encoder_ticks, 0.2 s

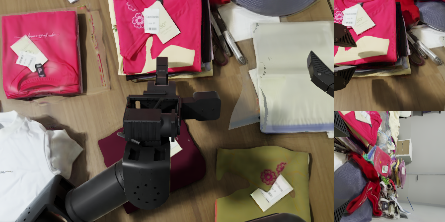R joints 31 -9 -53 -160 -38 55 32, 379 -337 226, 93 27 -26, 28 -96 0, 108. L joints -31 19 -62 -123 -90 51 -91, 439 -20 83, 66 -18 -73, -70 20 -68, 37. Camera 190 39 860, 20 -5 -98, -27 -96 0
2402,1946,1440,223,1615,2673,2417,108,1698,2268,1347,646,1023,2630,1008,37

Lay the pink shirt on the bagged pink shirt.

2402,1946,1440,223,1615,2673,2417,108,1706,2268,1347,661,1039,2630,1032,38
